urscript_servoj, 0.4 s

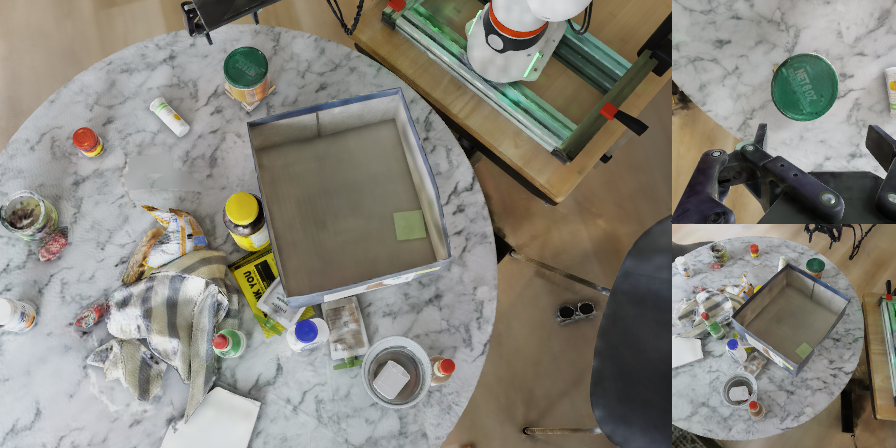R joints -41 5 -2 -127 7 131 61, 397 -353 186, 3 9 -100, 94 -34 0, 88. Camera 752 231 1223, -20 -18 -96, -68 74 0
servoj([-0.7151, 0.0826, -0.0419, -2.2201, 0.1221, 2.2849, 1.0706])
rq_move(0)

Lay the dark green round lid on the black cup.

halt
